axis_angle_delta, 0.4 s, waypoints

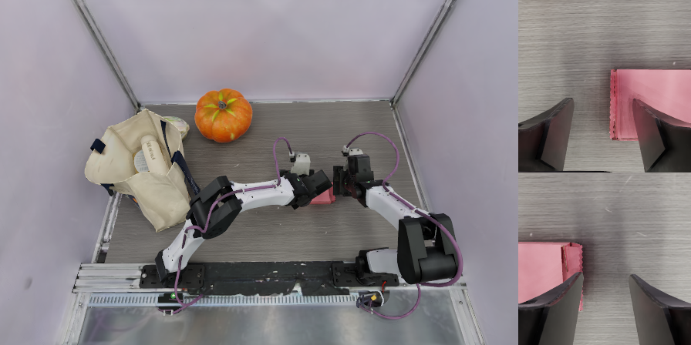R 295 -276 45, 61 1 -79, 2 -100 0, 50. L 293 -98 45, 71 2 -71, 0 -100 -2, 65. Camera -168 12 962, 50 1 -87, -1 -100 -2

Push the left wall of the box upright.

right position: -0.3 -0.7 -1.5; rotation: 0.01 0.81 0.58 1.0; gripper: 5.0
left position: -0.1 0.3 -0.5; rotation: 0.63 0.74 -0.23 1.0; gripper: 6.5
